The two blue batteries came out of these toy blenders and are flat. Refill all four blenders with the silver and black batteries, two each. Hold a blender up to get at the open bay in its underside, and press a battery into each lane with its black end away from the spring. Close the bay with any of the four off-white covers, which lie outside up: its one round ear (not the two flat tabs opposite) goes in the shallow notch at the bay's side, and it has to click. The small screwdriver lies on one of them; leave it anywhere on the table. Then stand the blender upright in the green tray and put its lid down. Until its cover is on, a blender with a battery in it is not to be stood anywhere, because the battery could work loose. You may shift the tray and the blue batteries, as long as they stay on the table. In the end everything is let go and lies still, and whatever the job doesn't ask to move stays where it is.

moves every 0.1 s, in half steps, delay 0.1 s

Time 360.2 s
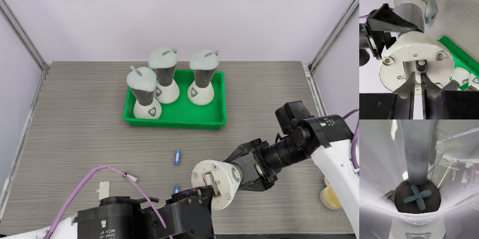C560 R533648300431571489540526412061 L520633288565569532428569494006

L496494498
L496494498
L496496500
hold
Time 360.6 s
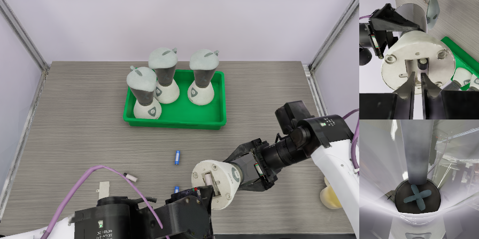C560 R533648300431571489540526412061 L520633287566569531429570495006

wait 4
L500504500
L500508500500500504500
L500510500
L502510500
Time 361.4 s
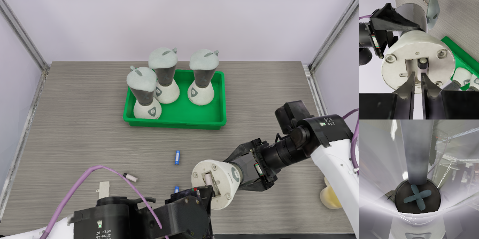C560 R533648300431571489540525412061 L519633287566569531429570495006

L504514500
L506518502500500506500
L510520503500500506500
L514520503500500506500
L518524503499500508500
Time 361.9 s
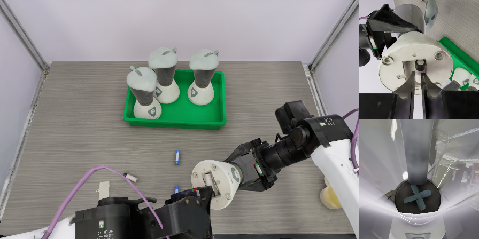C560 R533648300431571489540525412061 L519634287565570531428569495006

L522526504499500510500
L520522503499500508500
L522522504499500508500
R496496496 L522522504497502508500
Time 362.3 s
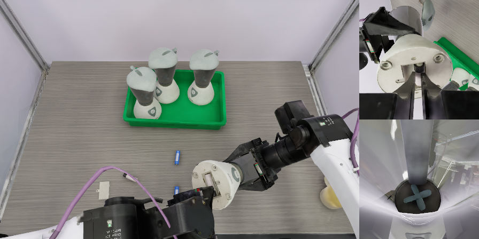C560 R534649300432573490541526412061 L520636288563571532426567494006

R496494496 L524522502497502508500
R496494496 L524522500497502508500
R496494496 L520520499498502506500
R494492494 L518518497498502506500
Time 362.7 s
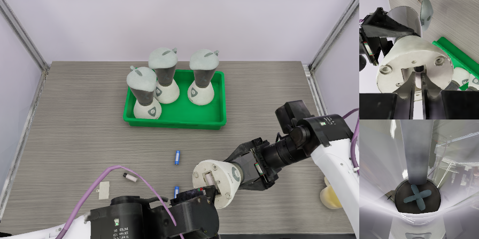C560 R534649301432573490540526412061 L522637289562572532426566494006

R494492494 L518516497496502506500
R494492496 L518518497496502506500
R494494496 L518516495496502506500
R494494496 L518516495496502504500
R494494496 L518516497496502504500
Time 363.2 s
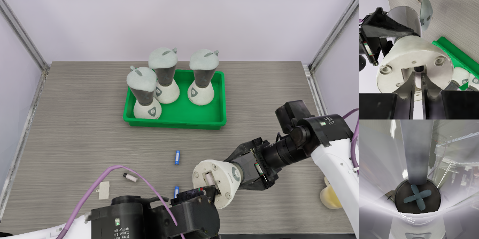C560 R534649301432573490540526412061 L522637289561572532425566494006

R494492496 L516516497
R494490496 L518514495
R494490496 L518514495
R494490496 L505504488
R496492496 L491494479
R496492496 L474482468
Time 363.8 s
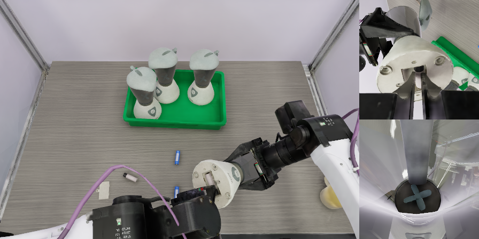C560 R534649301432573490540526412061 L521637289561573533425565494006

R496492496 L455470461
R500496498 L439472460494498506500
R506506502 L426478467491494509500
R512514505507500490490 L416500498487482515522
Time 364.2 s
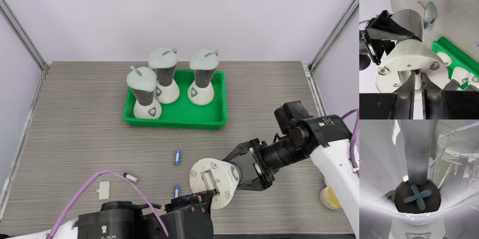C560 R531646299426566488538526411061 L517634284561574530424565495006

R516520507507500486490 L414516522483474517522
R515522509507500486490 L430518527485474515517
R515522509507500486490 L431530537483470517500
R514522507505500486490 L435540538481470517500
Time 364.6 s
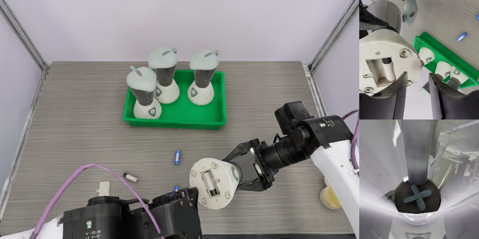C560 R531646299426567488538526411061 L508637287552580531420558483027

R512520507505500486490 L444538532481474515500
R510516505503500490490 L441548534479474517500
R506510504502500494490 L442562532477474520500
R502504502 L446560526479478519500
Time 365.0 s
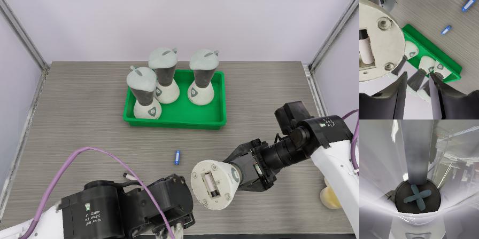C560 R533648300430571489540526412061 L500641294544584531421553469027

R500502502 L444566526477476520500
L444570526475476518500
L448562522475478516500
L446568524475476518500
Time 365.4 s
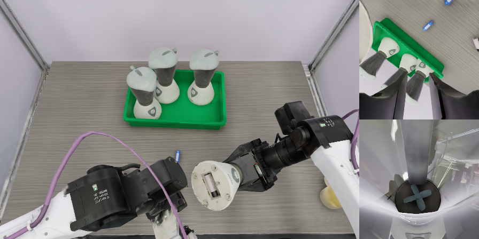C560 R533648300431571489540526412061 L493650301534590528423544454027

L446570522473476516500
L451566517475478516500
L446570520473476516500
L449570518473476514500
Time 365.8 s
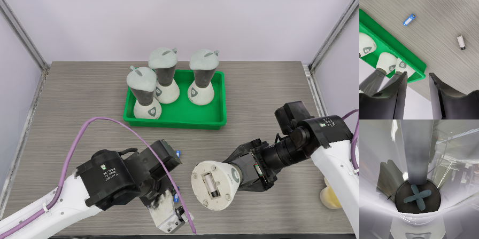C560 R533648300431571489540526412061 L487658306526594523426535443027

L451566515475478512500
L447570516475476512500
L451570517475476510500
L457564517477478508500
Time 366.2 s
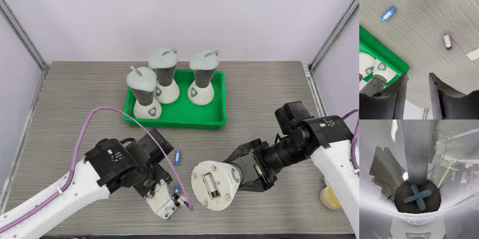C560 R533648300431571489540526412061 L479667311519597516432525431027

L453570517475474508500
L453570515475474506500
L455564511477476506500
L451566509477474506500
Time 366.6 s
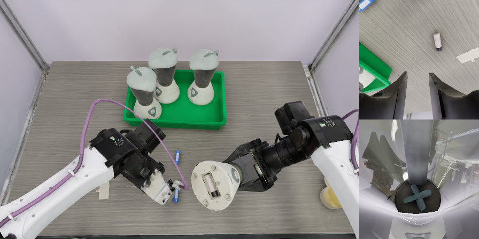C560 R533648300431571489540526412061 L472677316514599509441515421027

L454564505477474506500
L454564503478474504500
L460560499482478505500
L470552492484484503500
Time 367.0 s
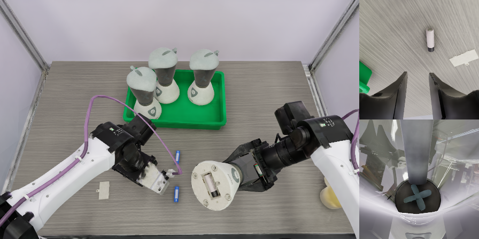C560 R533648300431571489540526412061 L465686319511599503451508413027

L479544488486488503500
L483538487488488501500
L483534487488490503500
L483530485488490503500
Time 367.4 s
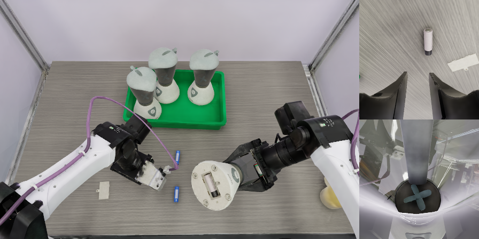C560 R533648300431571489540526412061 L463691320510599501455506411027

L485526485488492503500
L485526483488492503500
L483528481488492503500
L485524481488492503500
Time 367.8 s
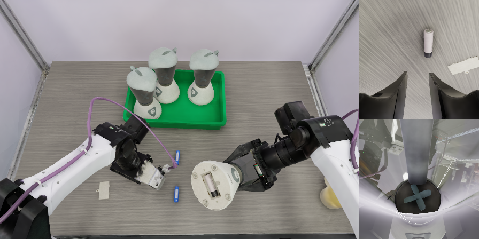C560 R533648300430571489540526412061 L462693321510599500456505410027

L487518481488494503500
L489514481490494503500
L491510479490496503500
L491510479490496503500
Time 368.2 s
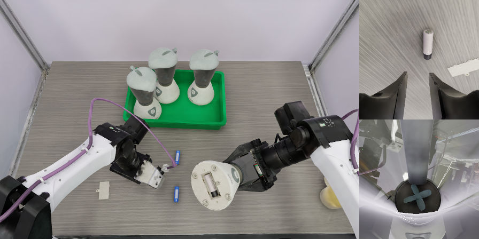C560 R533648300430571489540526412061 L461695321510599500457504410027

L492508477490496503500
L491508479490496503500
L491506483492496501500
L493504487494498502500
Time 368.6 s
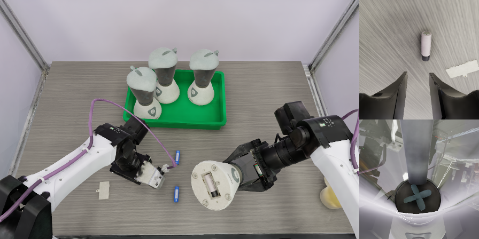C560 R533648300430571489540526412061 L461696320510599498459502409027

L495502490
L496500494
hold
hold
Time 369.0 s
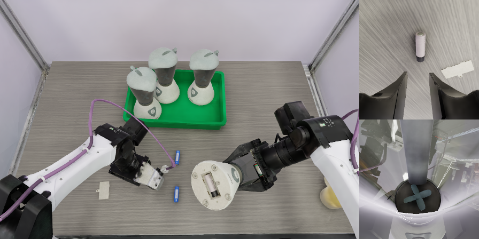C560 R533648300430571489540526412061 L460696318509599496459500409027

hold
hold
L498514504
L496528504
L496536506
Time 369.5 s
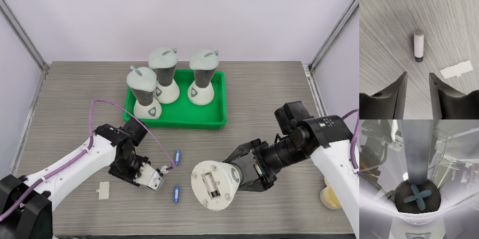C560 R533648300430571489540526412061 L459697317509599495460499409027

L499532514
L505526518506502496500
L507522519506502496500
L509522517506504496500
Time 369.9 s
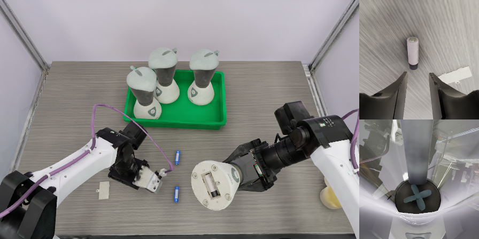C560 R533648300430571489540526412061 L458702317508599494461498408027

L509522515506504498500
L509518515506504498500
L509516515506504496500
L509516515506504496500
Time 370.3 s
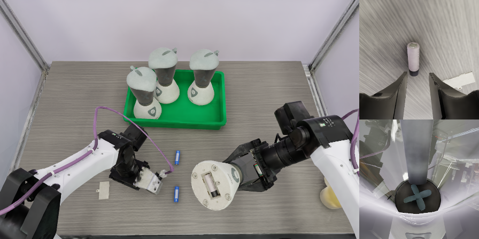C560 R533648300430571489540526412061 L458705317508599494461498408027

L509514513506504498500
L509510513504504498500
L509506513504504498500
L507502513
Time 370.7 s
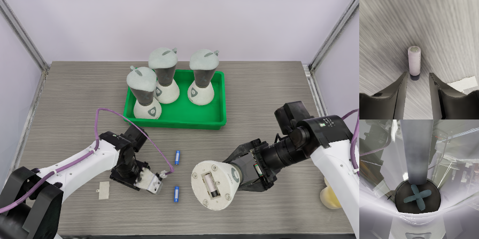C560 R533648300430571489540526412061 L458706317509599494461498408027

L507500513504504498500
L507500513506504498500
L507500511504502498500
L505500510
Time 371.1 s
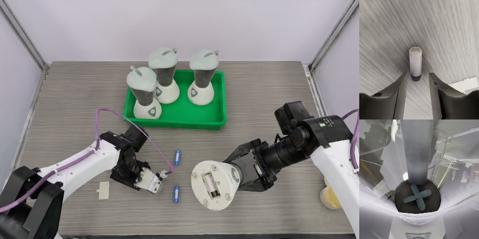C560 R533648300430571489540526412061 L459706318509599495460499408027

L502500506
L502498504
L502496504
L502496504
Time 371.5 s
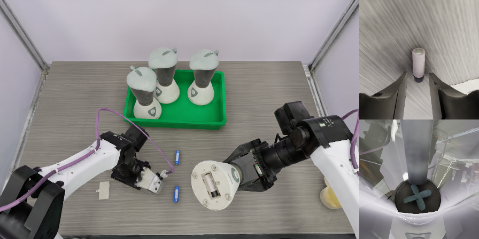C560 R533648300430571489540526412061 L459707319509599496460500408027

L500496504
L502496502
L502496502
L502496502
L500498504
L500498504
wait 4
L500500500500500500472
L500500500500500500472
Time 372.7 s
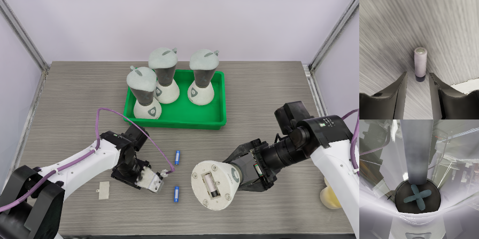C560 R533648300430571489540526412061 L459706319509599496460500408019

L500500500500500500481
L500500500500500500487
L500500500500500500487
L500500500500500500487
L500492500
L500484500
L500464498
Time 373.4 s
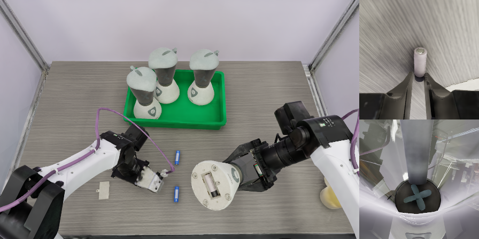C560 R533648300430571489540526412061 L460706319510599496460500408013

L498448496
L502436494504504500490
L509428493510506499490
L525414490522512498490
